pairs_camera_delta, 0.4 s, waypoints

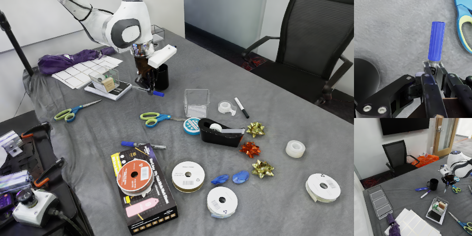R -108 -112 970, 10 78 62, -52 57 -63, 13. Camera 629, -6 -74 -67

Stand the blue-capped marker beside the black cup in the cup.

position x=+33 y=-148 z=-64 rotation rx=-18.2 ry=+21.3 rz=-15.5 grip=-12
